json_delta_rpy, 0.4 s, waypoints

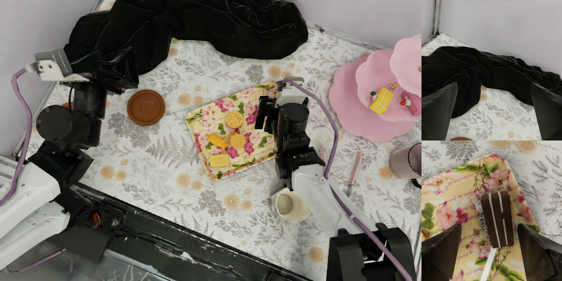R 442 -75 42, 77 29 -56, 35 -94 -1, 67. L 351 299 258, 96 26 10, 20 -90 39, 86. Camera 153 2 765, 19 8 -98, 36 -93 0

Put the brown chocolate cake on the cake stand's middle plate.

{"right": {"position": {"x": 6.1, "y": -2.4, "z": -9.8}, "rotation": {"roll": -0.2, "pitch": -0.9, "yaw": 0.7}}, "left": {"position": {"x": 0.0, "y": 0.0, "z": 0.1}}}
